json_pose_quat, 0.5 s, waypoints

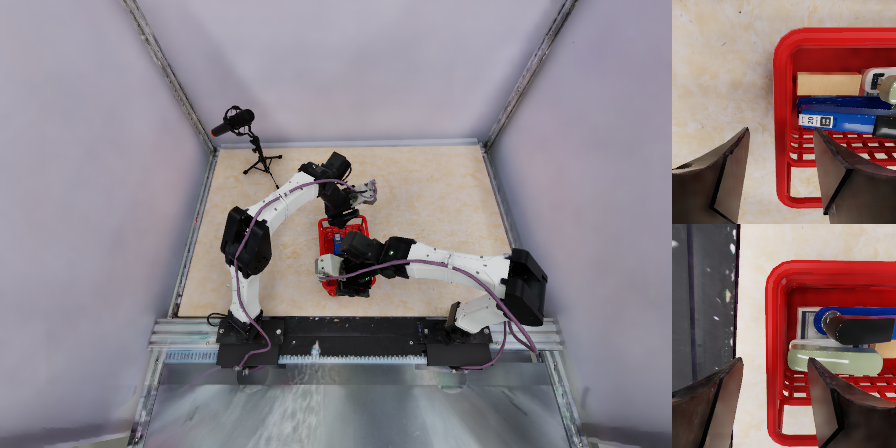R 109 8 133, -5 55 -83, 100 9 0, 55. L 334 27 129, 2 -46 -89, -100 -8 2, 54. Camera -159 18 973, 49 3 -87, 0 -100 -3
{"right": {"position": [0.109, 0.008, 0.133], "rotation": [0.214, -0.644, -0.708, -0.197], "gripper": 0.055}, "left": {"position": [0.334, 0.027, 0.129], "rotation": [0.164, 0.717, -0.657, 0.167], "gripper": 0.054}}

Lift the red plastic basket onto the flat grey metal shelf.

{"right": {"position": [0.108, 0.005, 0.124], "rotation": [0.212, -0.648, -0.706, -0.193], "gripper": 0.015}, "left": {"position": [0.333, 0.028, 0.123], "rotation": [0.161, 0.716, -0.658, 0.168], "gripper": 0.014}}
